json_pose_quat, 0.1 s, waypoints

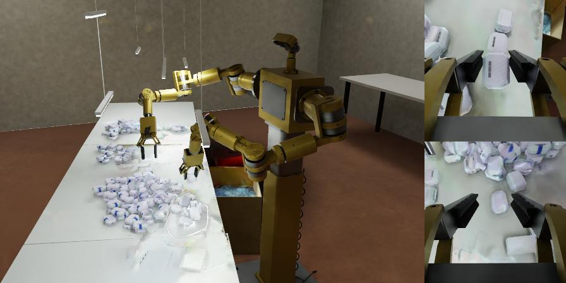R 605 -263 78, 14 64 -75, 94 -33 -11, 55. L 455 -19 54, -9 -59 -80, -100 5 8, 42. Camera 939 1613 851, -32 -88 -34, -94 34 0
{"right": {"position": [0.605, -0.263, 0.078], "rotation": [0.244, -0.775, -0.524, -0.254], "gripper": 0.055}, "left": {"position": [0.455, -0.019, 0.054], "rotation": [0.250, 0.663, -0.679, 0.189], "gripper": 0.042}}

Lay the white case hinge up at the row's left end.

{"right": {"position": [0.613, -0.270, 0.073], "rotation": [0.215, -0.735, -0.586, -0.266], "gripper": 0.057}, "left": {"position": [0.451, -0.014, 0.050], "rotation": [0.236, 0.605, -0.736, 0.192], "gripper": 0.000}}
